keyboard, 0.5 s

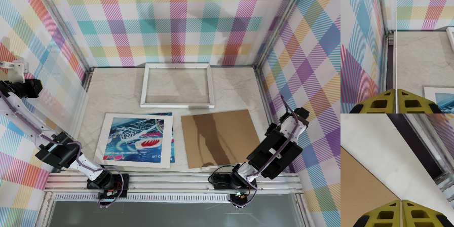R 484 877 359, 11 98 15, 79 0 -62, 0. L -548 570 480, 1 58 81, 100 0 -2, 2. Camera 960, -2 86 50, 100 3 0

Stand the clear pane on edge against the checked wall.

L> a8 f3 k1 j2 z22
